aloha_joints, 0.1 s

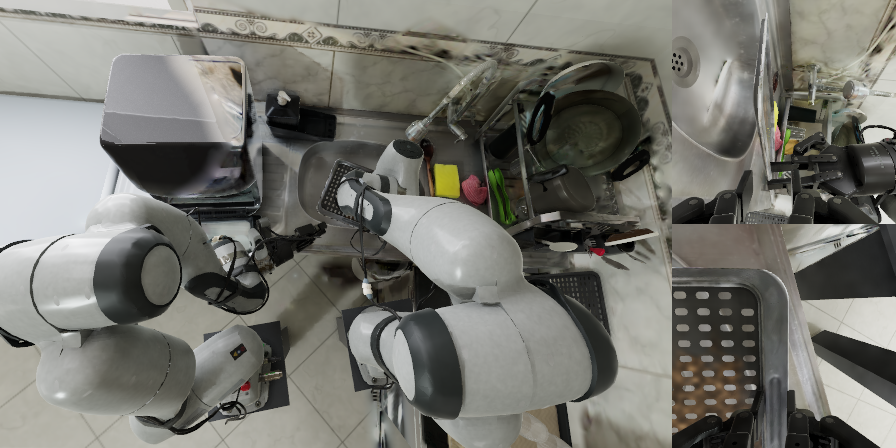R joints -13 -12 8 -160 14 135 104, 315 -210 105, -21 15 -97, -84 47 26, 23. L joints 27 19 -35 -165 -118 107 90, 319 -82 120, 36 -92 -14, 15 -9 98, 36. Camera 97 -13 1014, 25 -12 -96, -16 -98 8
[0.475, 0.339, -0.611, -2.887, -2.064, 1.875, 1.578, 0.40, -0.221, -0.205, 0.146, -2.786, 0.245, 2.354, 1.810, 0.25]

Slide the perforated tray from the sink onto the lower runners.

[0.449, 0.341, -0.589, -2.885, -2.093, 1.866, 1.587, 0.40, -0.222, -0.269, 0.154, -2.819, 0.242, 2.334, 1.854, 0.00]
